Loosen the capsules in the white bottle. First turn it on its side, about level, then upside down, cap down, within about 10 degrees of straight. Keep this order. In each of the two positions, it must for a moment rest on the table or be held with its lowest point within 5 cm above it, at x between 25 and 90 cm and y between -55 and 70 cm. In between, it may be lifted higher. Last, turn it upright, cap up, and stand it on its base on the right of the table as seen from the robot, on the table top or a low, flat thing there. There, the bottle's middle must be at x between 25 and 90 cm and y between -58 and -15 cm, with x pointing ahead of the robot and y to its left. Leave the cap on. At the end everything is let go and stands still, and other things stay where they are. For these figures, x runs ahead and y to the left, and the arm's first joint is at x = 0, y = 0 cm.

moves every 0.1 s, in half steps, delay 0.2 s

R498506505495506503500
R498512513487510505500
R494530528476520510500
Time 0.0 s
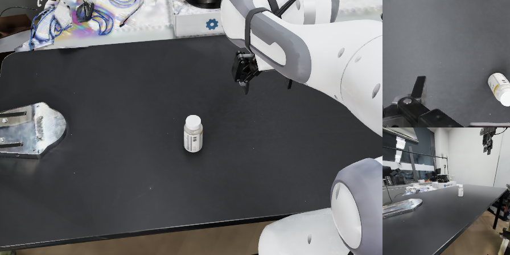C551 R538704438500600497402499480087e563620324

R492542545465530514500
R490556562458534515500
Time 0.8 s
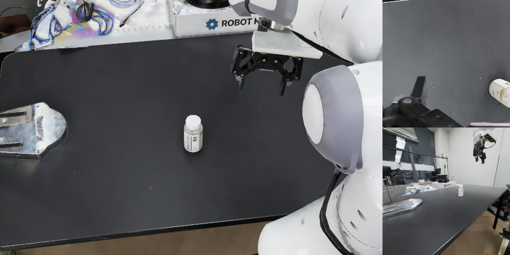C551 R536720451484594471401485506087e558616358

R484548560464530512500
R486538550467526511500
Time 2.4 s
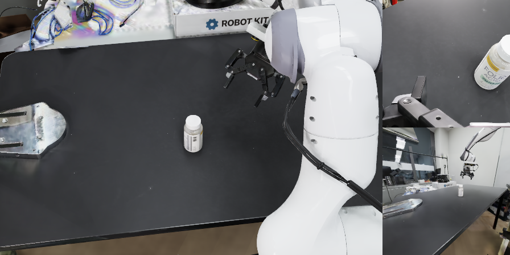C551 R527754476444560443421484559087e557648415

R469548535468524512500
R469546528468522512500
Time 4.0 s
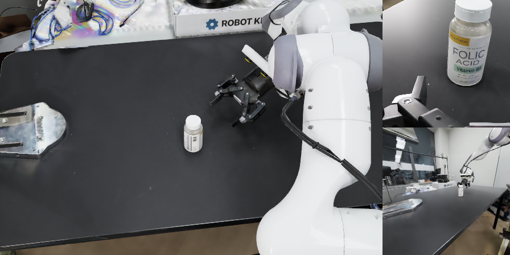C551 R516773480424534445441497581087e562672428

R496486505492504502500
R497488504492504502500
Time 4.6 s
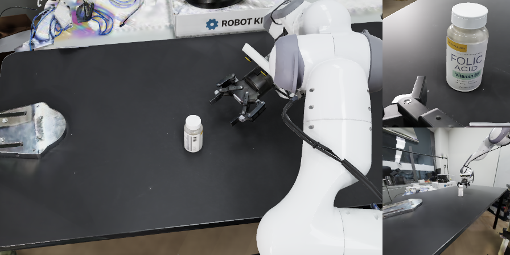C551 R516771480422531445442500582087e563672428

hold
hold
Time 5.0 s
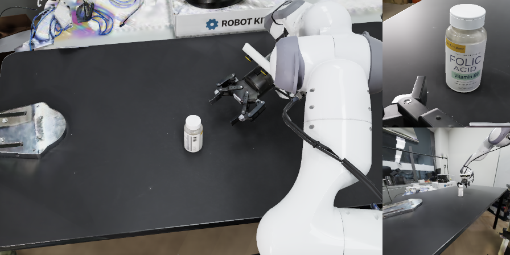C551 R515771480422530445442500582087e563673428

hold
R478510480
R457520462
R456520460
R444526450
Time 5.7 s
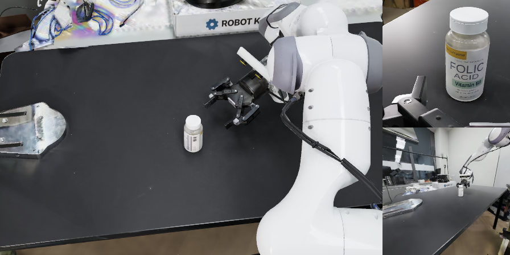C551 R510773477422528443441502581087e561673428

R439508440510502497500
R442502438510500497500
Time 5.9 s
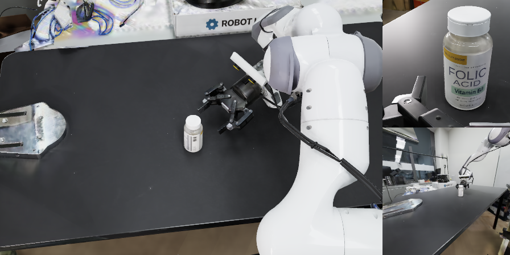C551 R505775474422527443442503581087e559672428

R456496446510500497500
R469496455510502497500
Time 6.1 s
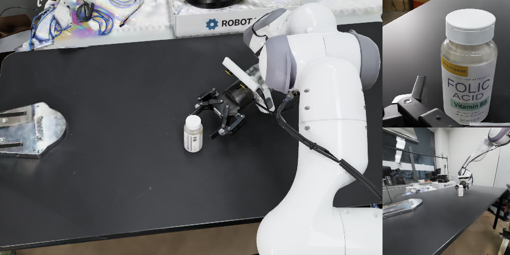C551 R499776469422527443442503581087e556670427

R486496469510502497500
R498498479510502497500
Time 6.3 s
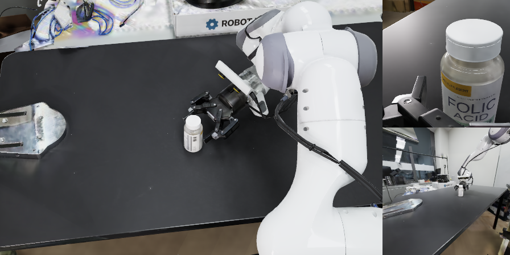C551 R496776467423527443441503581087e555669427

R502498483511502499460
R504500486511502499460
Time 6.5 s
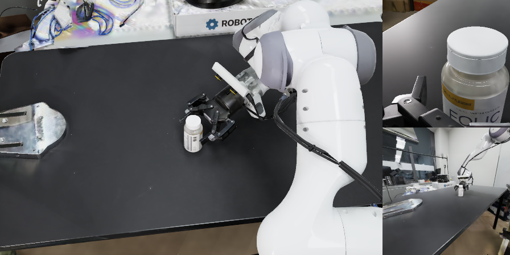C551 R495775466422527443442503581086e555667426

R504500486511502499460
R504500486510502497460
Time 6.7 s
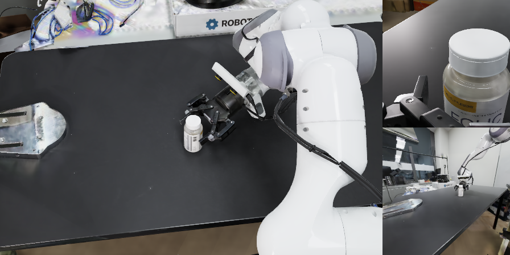C551 R495775466422527443442503581075e555667426

R504498486508500498460
R503498485504500498460
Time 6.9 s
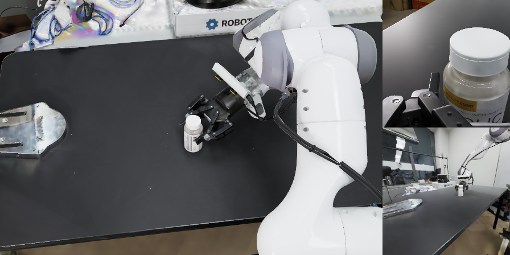C551 R495775466422529444442501582056e555666426

R502482487504502491460
R503468492506502486460
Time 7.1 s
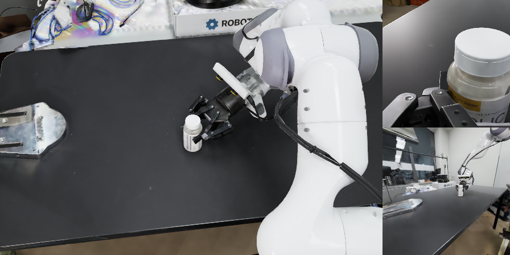C551 R496775465422531445443500582050e555664425

R509458500510506472460
R514450506513510459490
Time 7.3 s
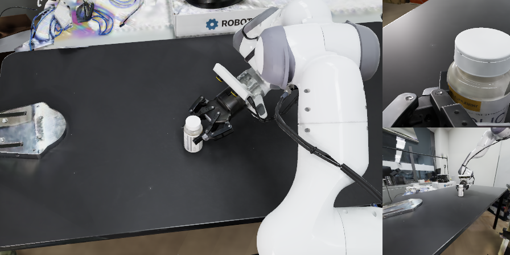C551 R496774465422533446443500582050e554661423

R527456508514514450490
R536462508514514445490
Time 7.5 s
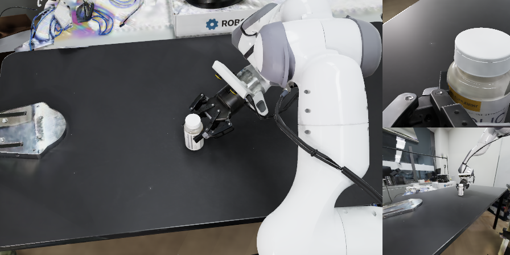C551 R497772466424541449445500583050e553655420

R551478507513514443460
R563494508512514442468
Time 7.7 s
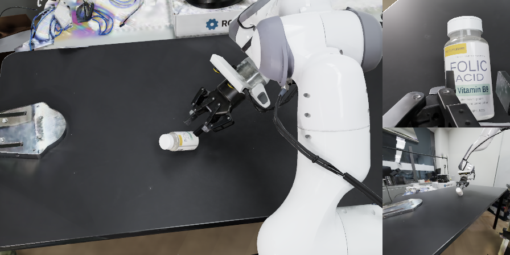C551 R498768468427552455449502586032e551648414

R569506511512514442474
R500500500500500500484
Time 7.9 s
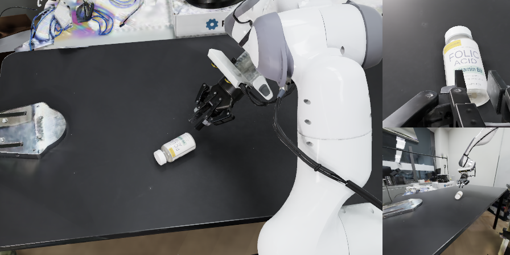C551 R502767469433563461452504588016e549641409

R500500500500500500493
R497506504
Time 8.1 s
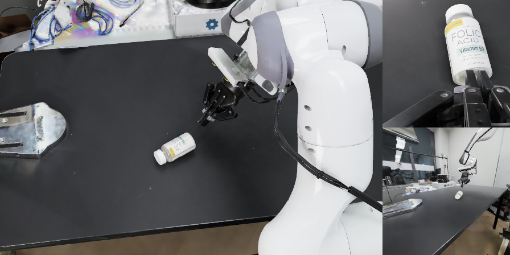C551 R505767470438571465455505589000e548638406

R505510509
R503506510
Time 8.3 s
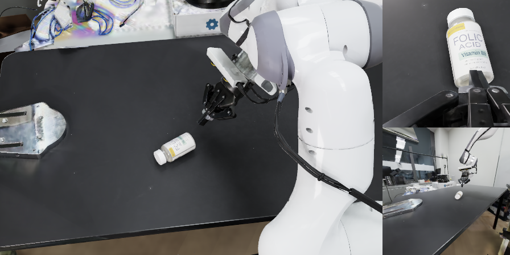C551 R504767469437569465455505589000e548638405

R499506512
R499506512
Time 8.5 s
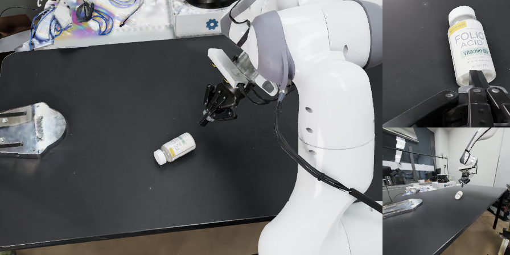C551 R505767469437569465455505589000e548638405

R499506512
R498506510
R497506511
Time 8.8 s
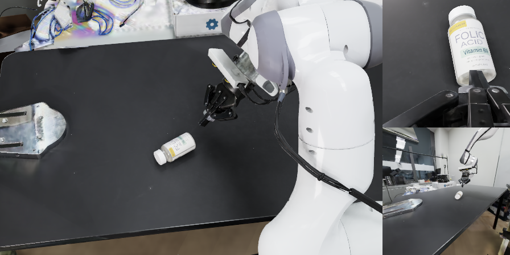C551 R505767469437569465455505589000e548638405

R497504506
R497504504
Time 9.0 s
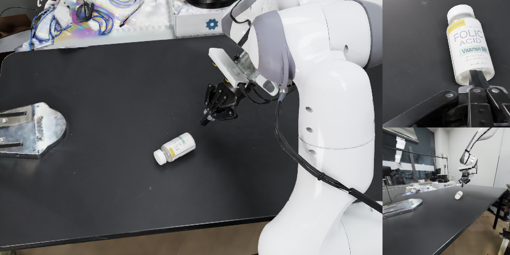C551 R505767470437569465455504589000e548638406

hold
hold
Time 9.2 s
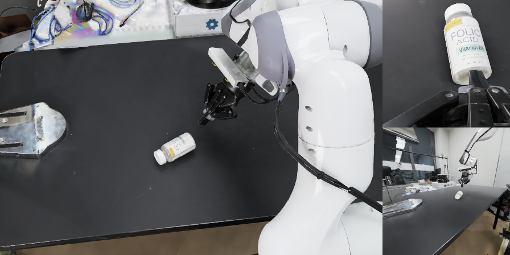C551 R505768471437569465455504589000e548639407

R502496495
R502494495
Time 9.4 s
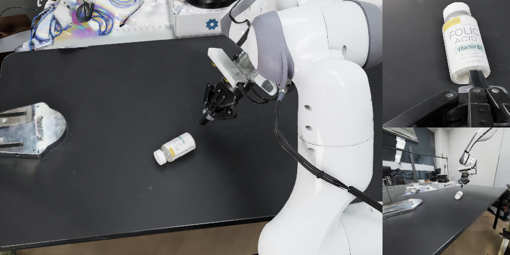C551 R504768471437569465455505589000e548639407

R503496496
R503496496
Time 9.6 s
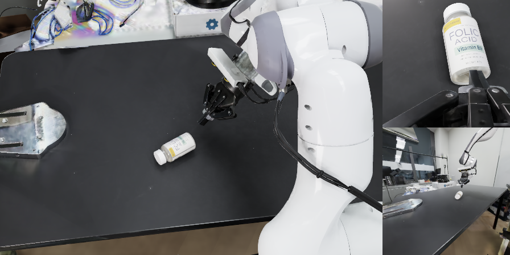C551 R504768471437569464455505589000e548639407

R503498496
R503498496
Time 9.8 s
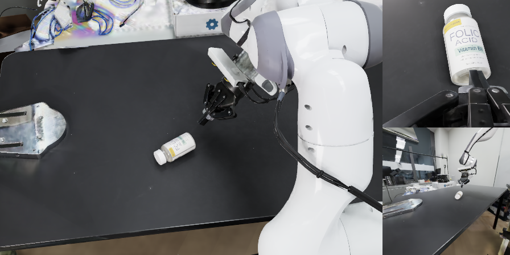C551 R504768471436568464455505589000e548639407

R494498494505498493540
R485498490510494485540
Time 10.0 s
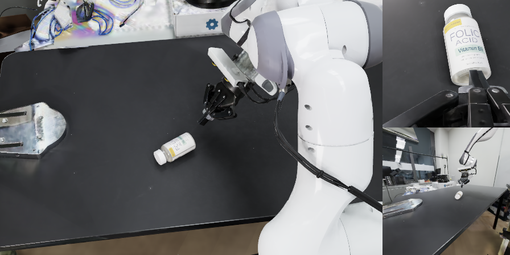C551 R504768470437569464455505589000e548639407

R471500484518492475540
R458502477525490466540
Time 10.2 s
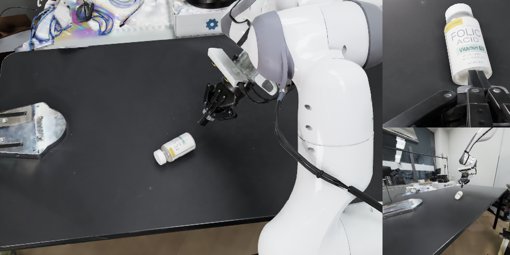C551 R504768470438569464453505588011e548639407

R448502466527492461540
R448500462527492461540
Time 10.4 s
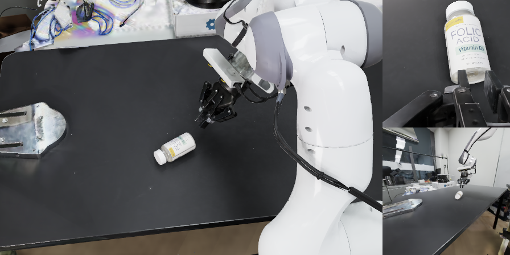C551 R502769470444575465450503587029e545638405

R467496468521496471540
R478498471520498474540
